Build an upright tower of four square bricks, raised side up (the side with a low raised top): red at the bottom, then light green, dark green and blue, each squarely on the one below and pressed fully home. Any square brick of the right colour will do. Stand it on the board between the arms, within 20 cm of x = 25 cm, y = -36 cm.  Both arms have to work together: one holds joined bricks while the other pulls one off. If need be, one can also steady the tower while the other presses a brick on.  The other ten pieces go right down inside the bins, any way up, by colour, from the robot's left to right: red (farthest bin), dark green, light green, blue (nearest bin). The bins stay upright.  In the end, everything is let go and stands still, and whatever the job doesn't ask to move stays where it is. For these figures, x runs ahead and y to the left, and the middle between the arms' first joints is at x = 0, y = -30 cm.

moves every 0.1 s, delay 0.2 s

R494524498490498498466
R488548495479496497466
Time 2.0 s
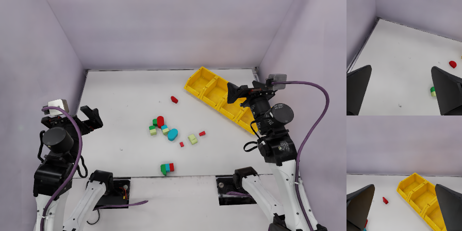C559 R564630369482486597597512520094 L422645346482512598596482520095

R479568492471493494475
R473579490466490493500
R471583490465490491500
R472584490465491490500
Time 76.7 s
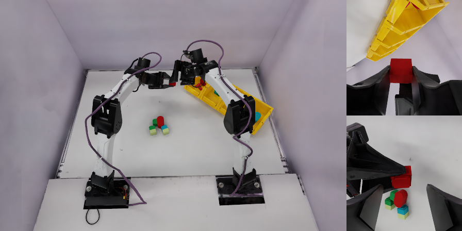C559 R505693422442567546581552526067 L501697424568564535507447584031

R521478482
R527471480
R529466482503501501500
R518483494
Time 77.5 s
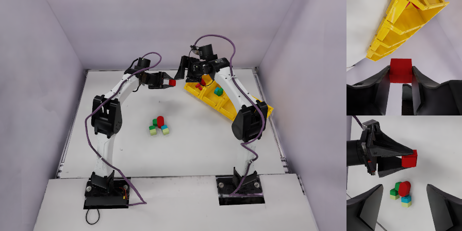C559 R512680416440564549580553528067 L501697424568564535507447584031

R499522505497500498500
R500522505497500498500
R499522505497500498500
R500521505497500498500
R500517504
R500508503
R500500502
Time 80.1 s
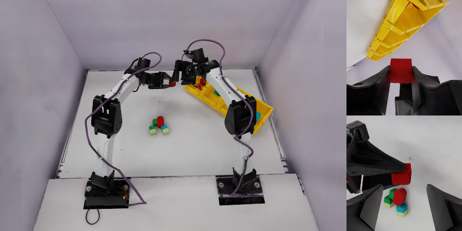C559 R506692421442567546581551528067 L501697424568564535507447584031

R496503503
R496503503
R496503503500500501460
R497503502499500501460
R499502501499500500460
R499500500500500500471
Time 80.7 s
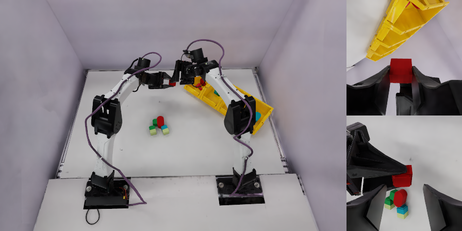C559 R505693422442567546581552527027 L501697424568564535507447584031

R500499499500500500475
R500500498500500500491
hold
hold
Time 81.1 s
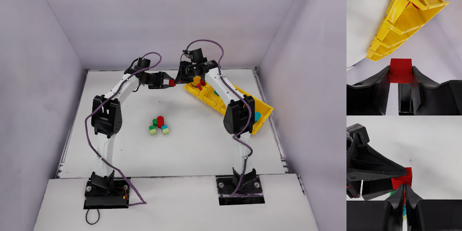C559 R505693423442567546581552527000 L501697424568564535507447584031

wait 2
R501500498
R501500498
R501500498
R501498499
R501497499
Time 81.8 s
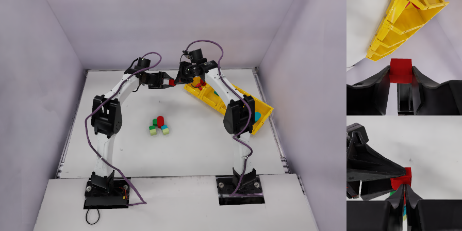C559 R505694423442567546581552527000 L501697424568564535507447584031

R501496499
R501496499
R501496499
R501497499
R501497499
R501496500
R500496500
R500496501
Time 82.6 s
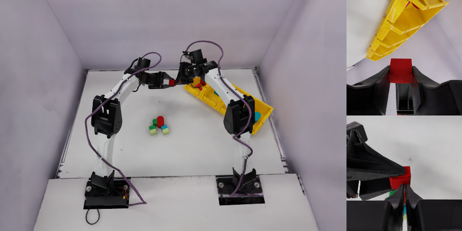C559 R505694422442567546581552527000 L501697424568564535507447584031

R500496501500500500540
R500497501500500500540
R500497501500500500540
R500497501500500500530
R500497501500500500526
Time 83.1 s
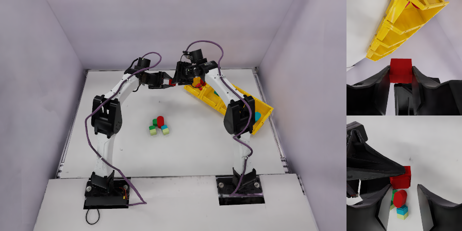C559 R505694422442567546581552527047 L501697424568564535507446584031

R500499501500500500515
hold
R500504500
R500504500
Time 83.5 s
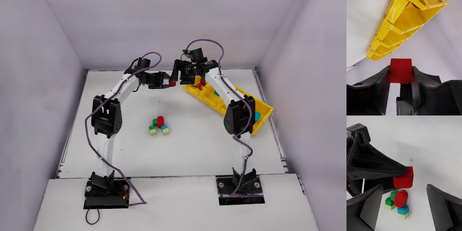C559 R505692422442567546581552527067 L501697424568564535507446584031

R511493490
R522483480498499499500
R528474478500500500500
R529467480502500501500
R517483490
R503505497499498500500
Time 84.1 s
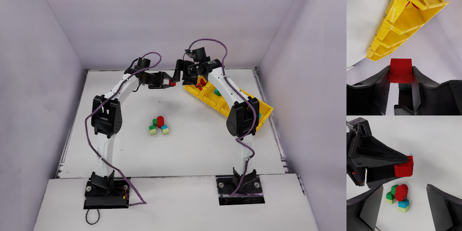C559 R511683418442565549581552527067 L501697424568564535507446584031

R495521498496497499500
R495525499495497499500
R495525499495497499500
R495524499495497499500
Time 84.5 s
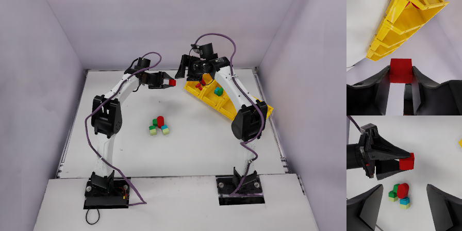C559 R513680418442564551581552527067 L501697424568564535507446584031

R495524499495497499500
R496525499495497499500
R496523499495497499500
R497516499497498499500
R497505499
R498498499
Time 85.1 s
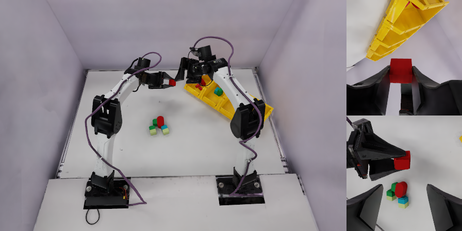C559 R512686418443567547582552526067 L501697424568564535507446584031

R499495500
R500495501
R501495501
R501495501
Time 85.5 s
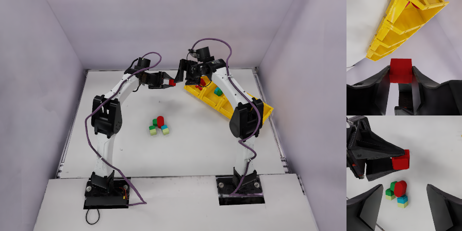C559 R511687417442568546581552526067 L501697424568564535507446584031

R501496500
R501496500
R501496500
R501496500
R501496500
R495501505
R489507511501499500500
R486511514
R483515516
R484519515
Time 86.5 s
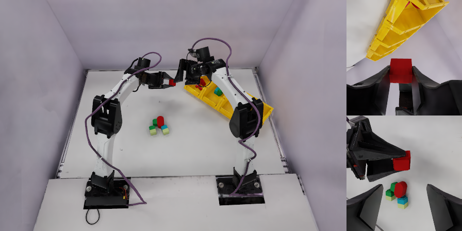C559 R510686418441566546581552528067 L501697424568564535507446584031

R486519513
R491512512
R494506510
R497503509
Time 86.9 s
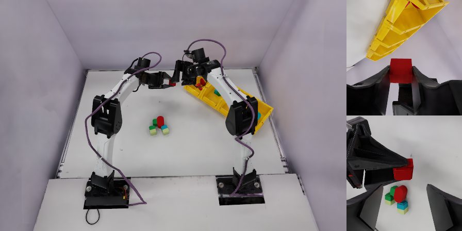C559 R506692420441567544580552529067 L501697424568564535507446584031

R497503509
R498503508
R498503508
R498504507499502499460
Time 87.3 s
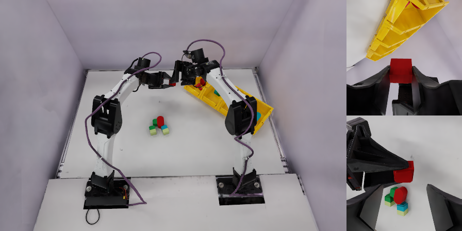C559 R506691421440566545580552530067 L501697424568564535507446584031

R499505504499501499460
R500505501498501499460
R501504498498501499471
R501502497498500500475
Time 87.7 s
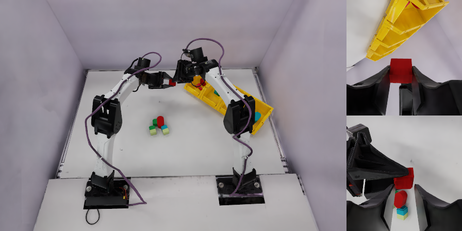C559 R505692423441566546581552529017 L501697424568564535507446584031

R501502497499500500491
R501502497
R501502498
R501502498
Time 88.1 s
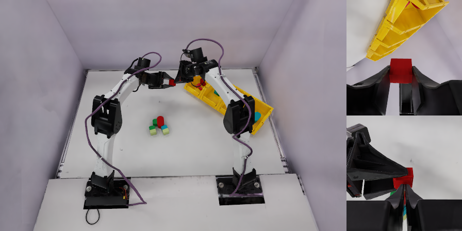C559 R505692423441567546581552528000 L501697424568564535507446584031

R501502498
R501502498
hold
R500497500
R500494501
R500494501
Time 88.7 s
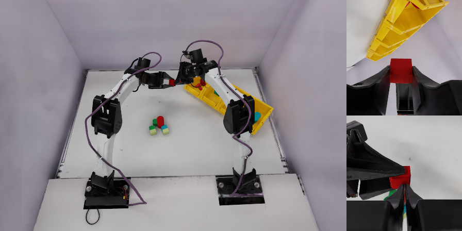C559 R505694422442568545581552527000 L501697424568564535507446584031

R500494501
R500494501
R500494501
R500494501
R500494501
R500495501
R500495501
R500495501501500500540
R500495500501500500540
R500495500500500500540
R500496500500500500518
R500496500500500500514
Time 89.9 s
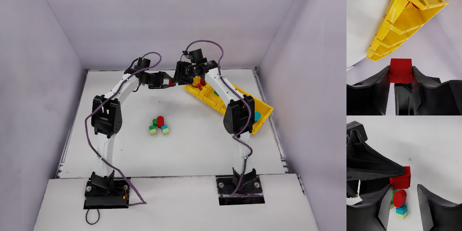C559 R505694422442567545581552528041 L501697424568564535507446584031

R500499499500500500507
R501501498
R501502498
R501502498
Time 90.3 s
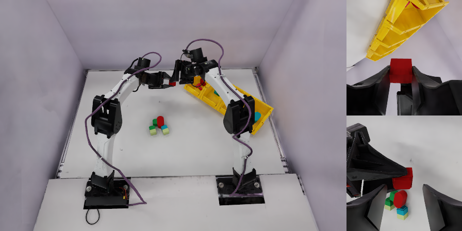C559 R505692423441566546581552528055 L501697424568564535507446584031

R500495505506504502500
R498488512514508505500
R499487511517510507500
R497484511520511508500
R496485511520511509500
R496488510519511509500
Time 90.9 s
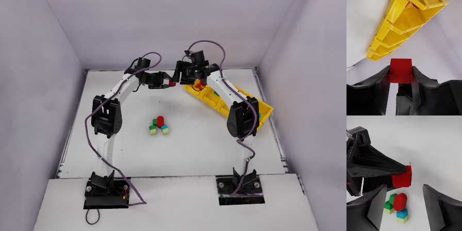C559 R506690422443560556581552528055 L501697424568564535507446584031

R497497505515509508500
R499504501511508507500
R499504502508506505500
R498501505506504504500
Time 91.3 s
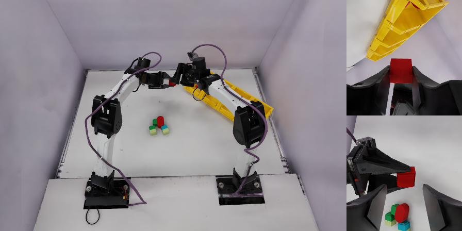C559 R506690421444549567580553528055 L501697424568564535507446584031

R497498507505503503500
R498500506504502502500
R498503504
R499505503
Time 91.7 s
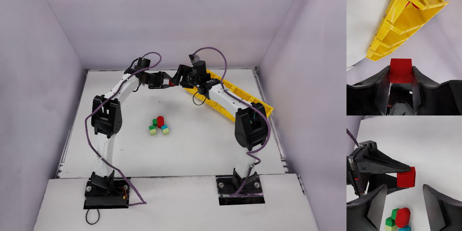C559 R506689421445545570579554528055 L501697424568564535507446584031

R499505502
R499504501
R499503501
R500503501
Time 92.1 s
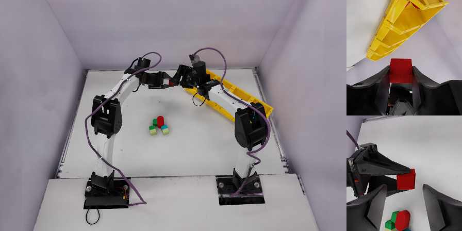C559 R506689422445543571579554528055 L501697424568564535507446584031

R500503500
R500504500
R500504500
R500503500
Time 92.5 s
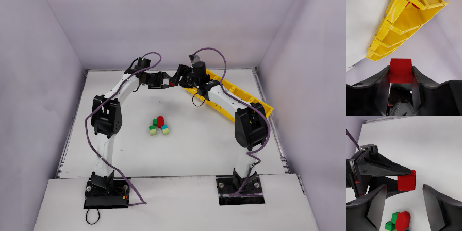C559 R505689422445543572579554528055 L501697424568564535507446584031

R500504500
R500503500
R500503500
R500503500
R498506503
R495508506499501501500
R494510507
R492511508
R491511509
R491508509
R493503509
R495498508
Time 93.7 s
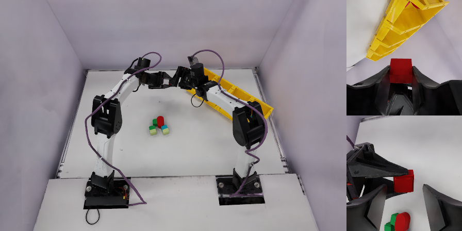C559 R504694423446545571579554527055 L501697424568564535507446584031

R496495508
R496494507
R496494507
R496494507
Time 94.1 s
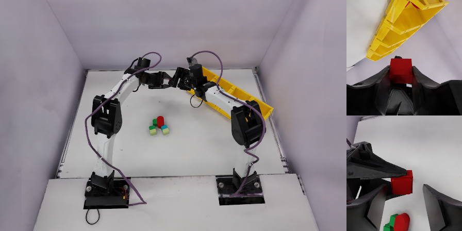C559 R503695423446545571580554527055 L501697424568564535507446584031

R497495506502500501460
R498496504501500501460
R499498502501500500460
R500499502500500500471
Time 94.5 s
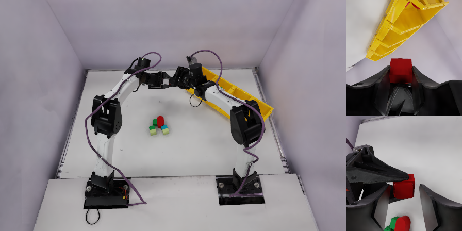C559 R502694424445543572579555527030 L501697424568564535507446584031

R500499502501500499471
R501499501500500500471
hold
hold
